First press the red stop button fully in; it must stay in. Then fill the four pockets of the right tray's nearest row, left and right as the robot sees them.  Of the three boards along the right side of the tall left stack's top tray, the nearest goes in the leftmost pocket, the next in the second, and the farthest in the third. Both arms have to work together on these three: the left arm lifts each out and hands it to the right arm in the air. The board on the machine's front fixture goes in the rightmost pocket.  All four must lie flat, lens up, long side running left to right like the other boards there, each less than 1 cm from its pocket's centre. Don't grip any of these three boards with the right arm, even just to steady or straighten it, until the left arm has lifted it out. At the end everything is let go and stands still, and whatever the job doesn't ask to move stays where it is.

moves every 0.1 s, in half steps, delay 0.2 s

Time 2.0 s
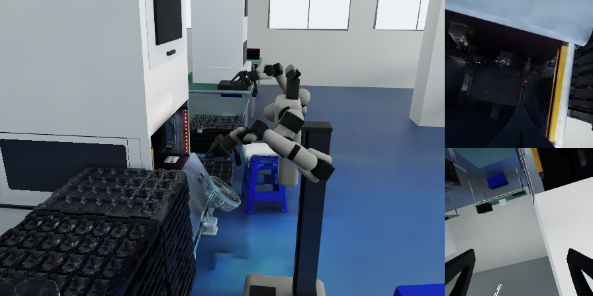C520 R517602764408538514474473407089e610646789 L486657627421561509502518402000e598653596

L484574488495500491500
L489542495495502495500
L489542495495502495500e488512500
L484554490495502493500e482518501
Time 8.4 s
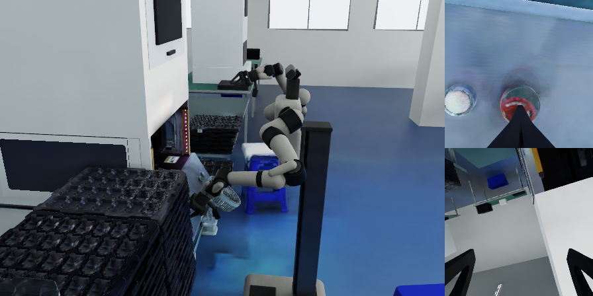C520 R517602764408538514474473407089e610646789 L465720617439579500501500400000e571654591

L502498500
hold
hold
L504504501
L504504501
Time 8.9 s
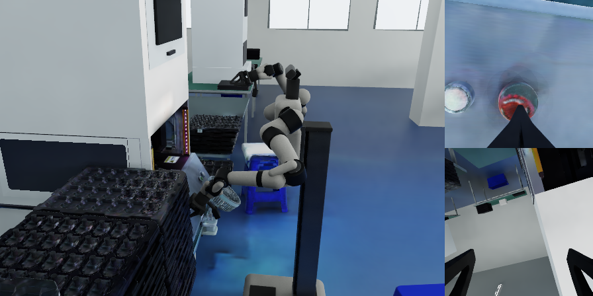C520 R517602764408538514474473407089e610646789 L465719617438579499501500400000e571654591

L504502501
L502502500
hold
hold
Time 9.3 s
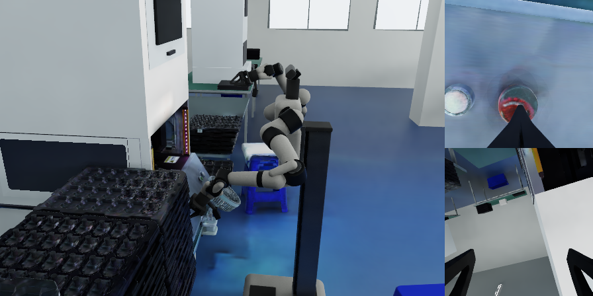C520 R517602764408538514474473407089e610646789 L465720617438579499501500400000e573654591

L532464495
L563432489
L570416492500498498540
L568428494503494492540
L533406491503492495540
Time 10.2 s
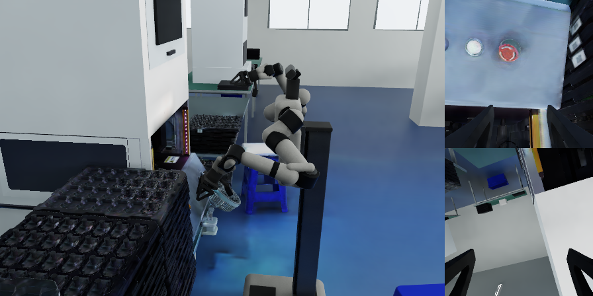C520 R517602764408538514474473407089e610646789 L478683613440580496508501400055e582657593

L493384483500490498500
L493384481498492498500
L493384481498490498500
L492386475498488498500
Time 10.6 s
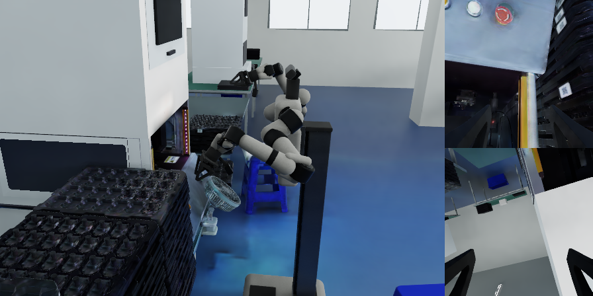C520 R517602764408538514474473407089e610646789 L477662610442581492515501401055e576649590

L489390467498488498500
L475410441498484498500
L467424422498480500500
L466458420498480500500
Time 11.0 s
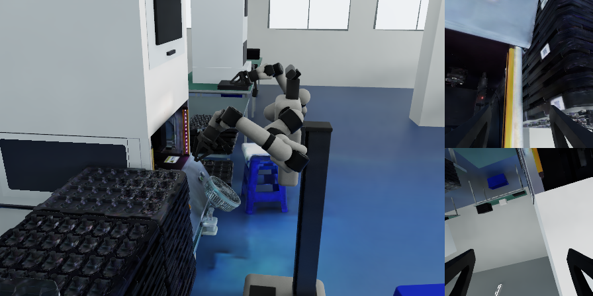C520 R517602764408538514474473407089e610646789 L475641602444582486524500403055e569637587

L470484430500486500500
L473498435500488500500
L481496454500490502500
L483494466498494502500
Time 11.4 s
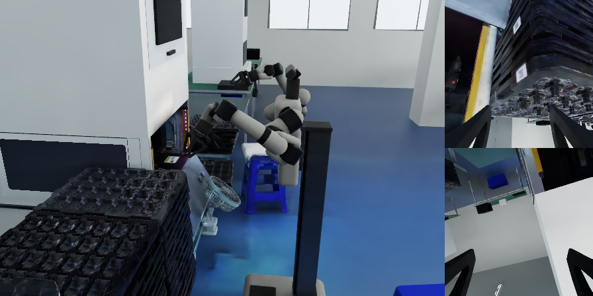C520 R517602764408538514474473407089e610646789 L469637586446582479536500407055e564631586

L483498466500494502500e494480501
L484500462500492502500
L488506473
L491514479499496496500
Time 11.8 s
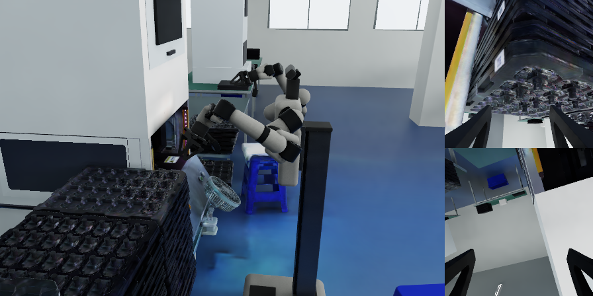C520 R517602764408538514474473407089e610646789 L466634580445580476540501408055e563629586

L493502479
L492500483500496500500
L492500485
L492498485
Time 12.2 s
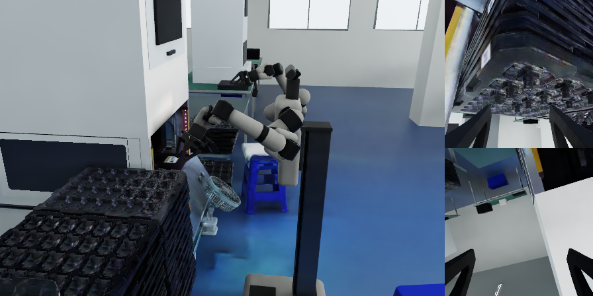C520 R517602764408538514474473407089e610646789 L465637576447581475542499409055e562627586

L492498483500496502500
L496498488
L497500494
L497498496
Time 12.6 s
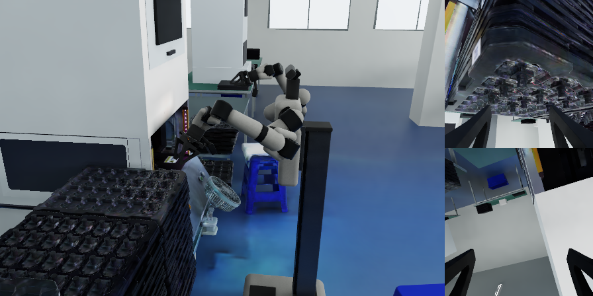C520 R517602764408538514474473407089e610646789 L464637574447581474543499410055e561627586

L497498496
L499498496
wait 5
L493512495
L485522492
L485530492
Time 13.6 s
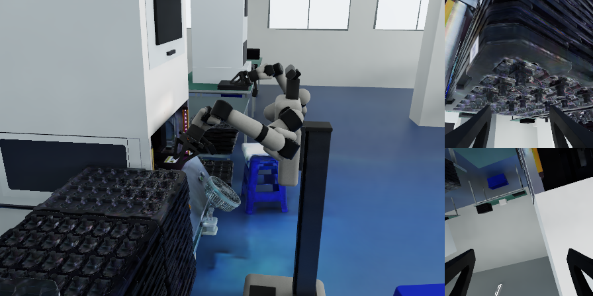C520 R517602764408538514474473407089e610646789 L463637574447580474544500410055e561626586

L485526494500498498500
L492520497
L492518497
L491516495
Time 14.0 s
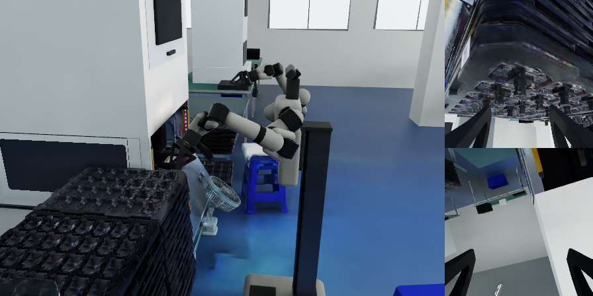C520 R517602764408538514474473407089e610646789 L460642572447581473545500411055e560626586

L493520495
L493518497
L493516497
L496512499
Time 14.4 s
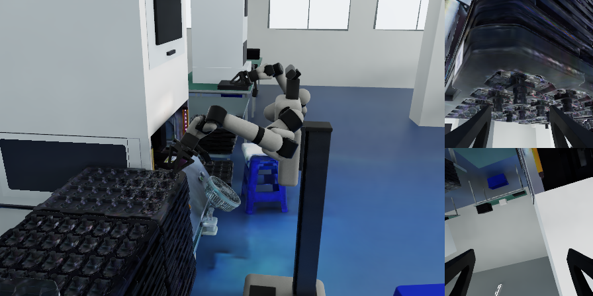C520 R517602764408538514474473407089e610646789 L458644571447581473545500411055e560626586

L495514497
L493514497
L495514497
L500508500
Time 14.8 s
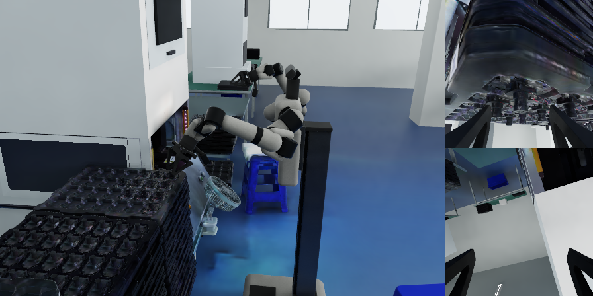C520 R517602764408538514474473407089e610646789 L457646570447581473545500411055e559626586

L502504500
hold
hold
hold
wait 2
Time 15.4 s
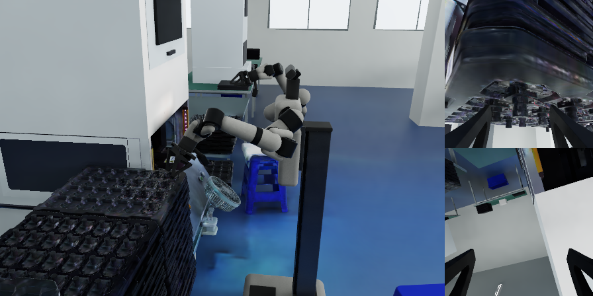C520 R517602764408538514474473407089e610646789 L457647570447581473545500411055e559626586

hold
hold
L500500500500500500460
L500500500500500500460
L500500500500500500460
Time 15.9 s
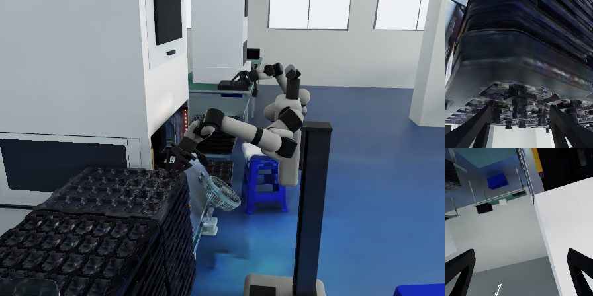C520 R517602764408538514474473407089e610646789 L457647570448581473545500411042e559626586

L500500500500500500479
L500500500500500500488
L500500500500500500488
L500500500500500500488
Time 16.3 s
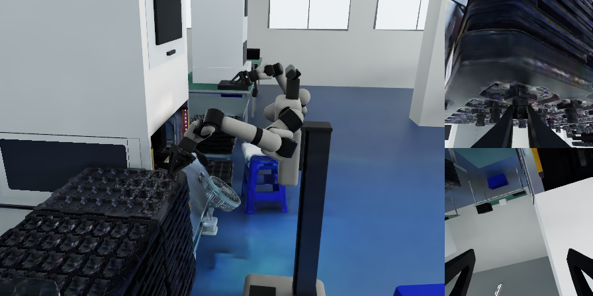C520 R517602764408538514474473407089e610646789 L457647570448581473545500411013e559625586

R488520486504488497500 L500476500
R477540469505478495500 L500452500
R472552462507472495500 L506444527500510502490
R475546463507474495500 L514448557500522502490
R485528478506484497500 L512472545500518502490
R487522480506486499500 L515490548500520500490
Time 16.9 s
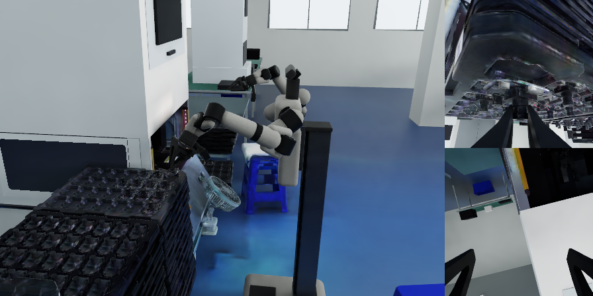C520 R512612757409541499491477403089e609647789 L459638575446581478539500408013e558624587

R484526476506482499500 L523500561500524500490
R482532472505480495500 L526500571500528502490
R482530474506482497500 L524506569498528500490
R482532472506480497500 L526512571500530498490
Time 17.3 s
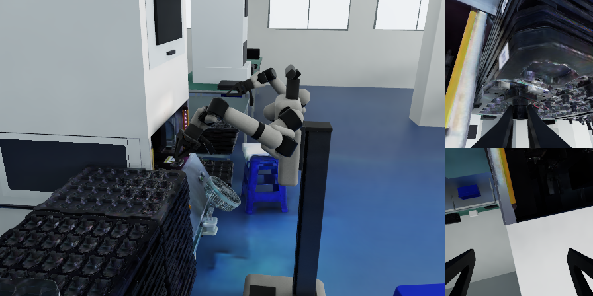C520 R509616753410542490502481402089e609646790 L463637586443581485524499403013e560625586

R484540472505480495500 L523508574500530500490
R482538472505482495500 L520510572500528500490
R482540470505482495500 L521516574498528500490
R484538472505480495500 L520516572498528500490
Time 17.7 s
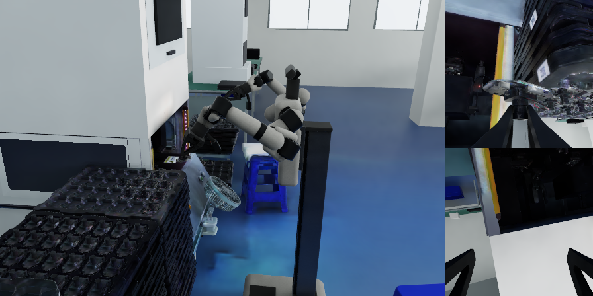C520 R505623747413544480515484402089e609643791 L467639600442581497505499400013e562628586

R486538472505480495500 L518518570498528500490
R484538470505480495500 L516520570496528501490
R484540470505480495500 L516520572496528501490
R486542470504480497500 L514520571496528501490
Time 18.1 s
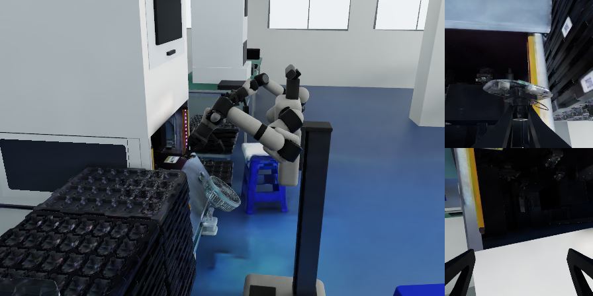C520 R502628743416546471526488404089e608639793 L470643612442581505488498401013e563629586

R488540469504480497500 L512524571496528499490
R488542469504480497500 L512522573496528501490
R486540470504480497500 L513522575496528501490
R488542469504480497500 L513522575496528501490
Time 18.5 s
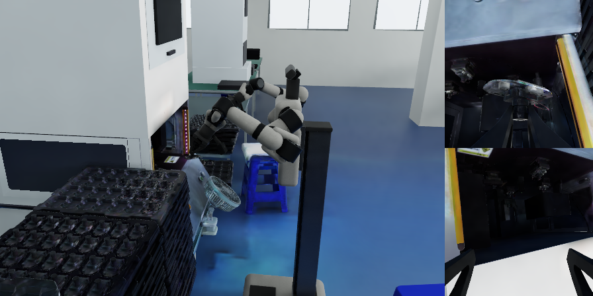C520 R499635737421548461540491409089e605635795 L473649627445582515467495406013e563629586

R490540469504480497500 L512524573494528501490
R489540467504480499500 L513522575494530501490
R489540467504480499500 L513524575496530501490
R491540467504480499500 L512524573496528501490
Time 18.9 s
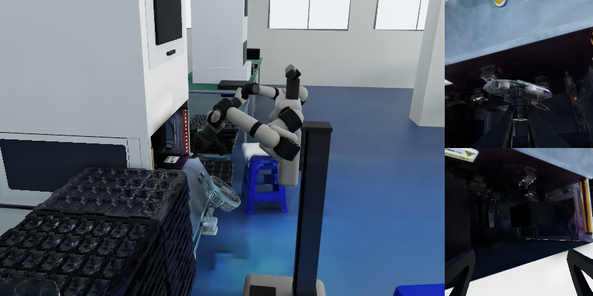C520 R496642732426549454550493414089e601633796 L475653640448582522452493412013e561627586

R492540469504480499500 L515524575494528499490
R492540469502478500500 L517526574494530499490
R492540469502478500500 L517528574494530499490
R492538471502480500500 L516528572494528499490
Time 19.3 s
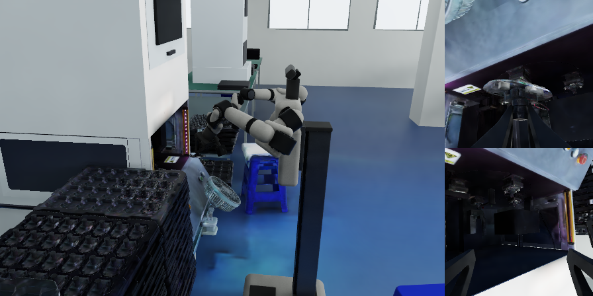C520 R494650724435550444564496423089e594630798 L477658655453583530435490424013e556620588

R492536469502480502500 L518532572494528499490e465478521
R492538469502480502500 L520532572494530499490e461484524
R494540471502480502500 L518538572497528496490
R494540471502480502500e452466507 L518540570495528495490
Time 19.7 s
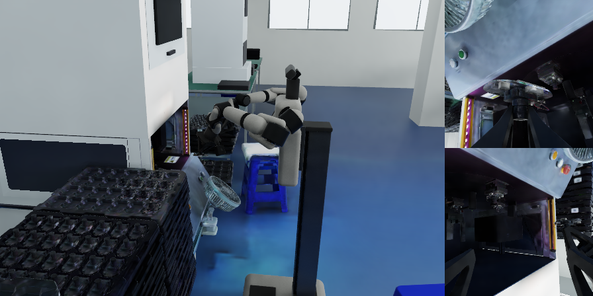C520 R492656719441550437572499431089e588627799 L479661668457583535423487437013e550614591

R493540469502480500500e448458505 L516530570496528499490
R491522467505478505500 L516530570494528499490
R489516465505476509500 L516530570494528499490
R492534475505482503500 L515526564496526499490
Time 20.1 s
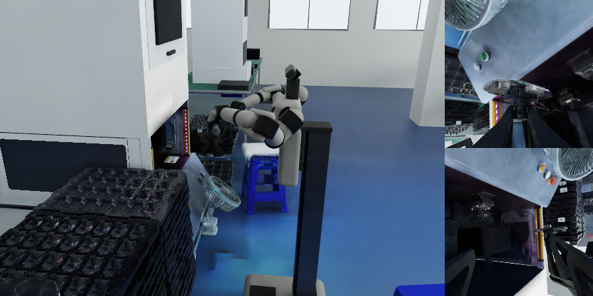C520 R490663713450550429582501443089e578622799 L482668684466585540412486455013e540609597

R499528482502488500500e461468494 L510518543498518498490
R500524486500490498500e463462493 L507514533498514498490
R494512487503488504500 L507512533498514498490
R493506483503488506500 L509512535498514498490e476474532
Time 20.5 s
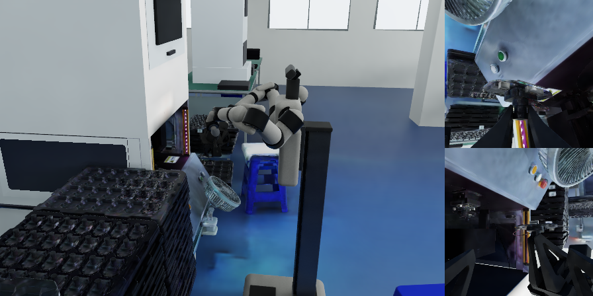C520 R489670710455551427585500448089e571618798 L483672691471586542407486465013e533605603

R497516490502492502500 L508510529498512500490e480474527
R499514492502494500500e472470490 L505506521496510501490
R503514492502494498500e472466488 L507504517498508500490
R497506494502494502500 L502504516500506500490
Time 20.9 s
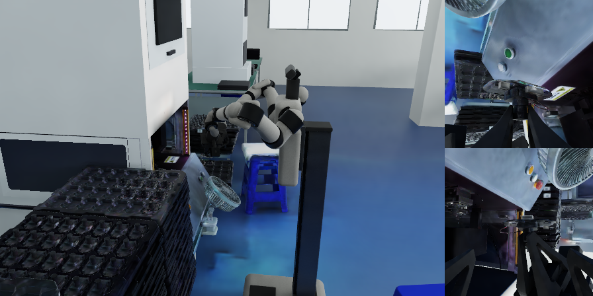C520 R489671707459550424588502453089e566613796 L485674697475587543405486472013e530602608

R497498490501494504500 L502502516500506500490
R499508494502496502500 L502504516500508500490
R497508494502494502500e478474487 L504506516500508500490
R499504496e482476488 L503504510e494484513
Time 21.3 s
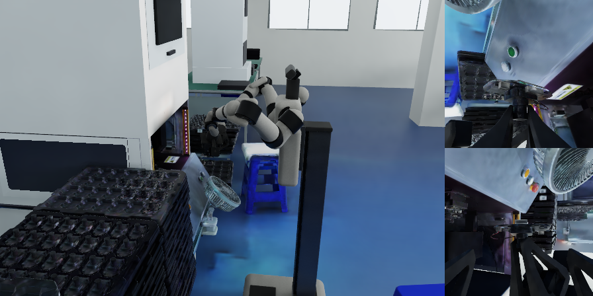C520 R489672706461551424590503456089e562610794 L485675700476587543404486476013e528600610

L503500506e497484508
R498494498 L502498500
L506498501
L508500503
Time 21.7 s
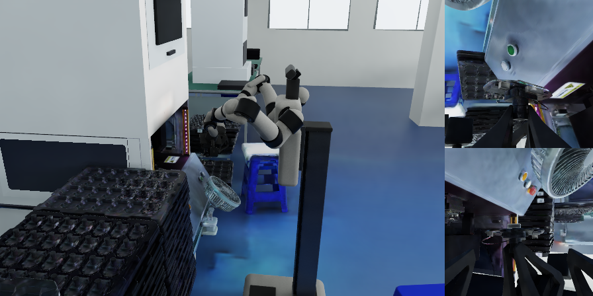C520 R489674705462552423591503458089e560607793 L484675701476587544404485477013e527599612

L506500501
L506500501
L504498501
hold
hold
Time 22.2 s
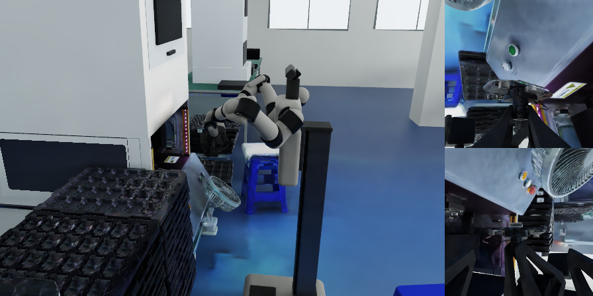C520 R489673705463552423591503458089e560607793 L485675701476587544404485477013e527599612

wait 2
R495508491
R487514482498502502500
R487520478
R493528483e465486479
R494522485e466478477
